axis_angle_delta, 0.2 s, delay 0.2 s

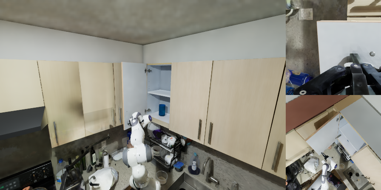R 346 452 651, 6 90 -43, 8 43 90, 0. Camera -695 -445 1285, 81 54 -20, 56 -83 0

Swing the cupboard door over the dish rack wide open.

position: 1.1 4.9 0.5; rotation: 0.65 0.68 -0.34 1.4; gripper: 0.0
